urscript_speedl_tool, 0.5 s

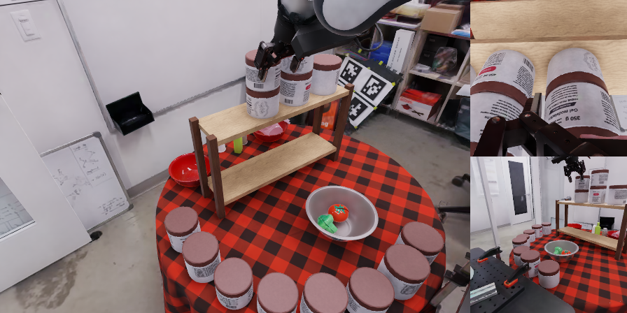R 91 289 672, -17 93 34, -89 1 -46, 88. Camera 720, -3 63 78, 100 5 0

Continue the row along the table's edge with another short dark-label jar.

speedl(in_tool([-0.027, 0.000, 0.021, 0.00, 0.00, 0.00]), a=5)
rq_move(0)
